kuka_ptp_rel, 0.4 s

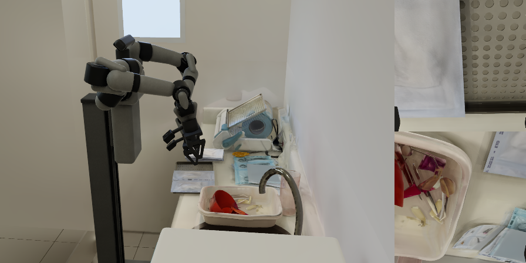R joints -50 100 -43 -130 -79 -60 -10, 335 -317 223, 25 7 -97, -25 97 1, 89. L joints -75 23 -100 -116 -42 12 -64, 305 -58 74, 27 0 -96, -2 100 -1, 82. Camera 463 -1760 829, -8 94 -34, 100 9 0

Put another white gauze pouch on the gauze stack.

L: PTP_REL {A1 1.65, A2 -4.70, A3 0.93, A4 2.26, A5 0.38, A6 1.96, A7 -2.10}
L: GRIP(82.7)
